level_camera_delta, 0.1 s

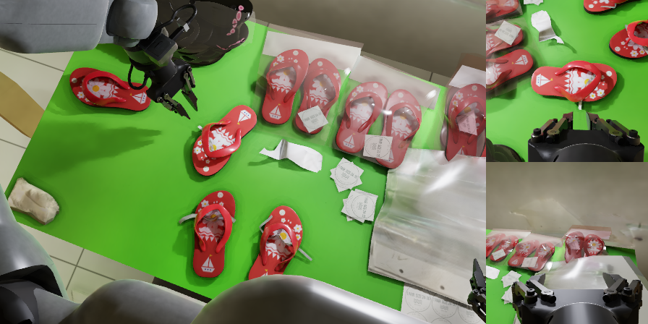R 401 869 61, 8 56 82, 99 1 -10, 89. L -102 1035 369, 31 92 -25, -64 1 -77, 22. Camera 1100, 0 97 25, 100 0 0

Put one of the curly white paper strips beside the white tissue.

L498501498500500500499
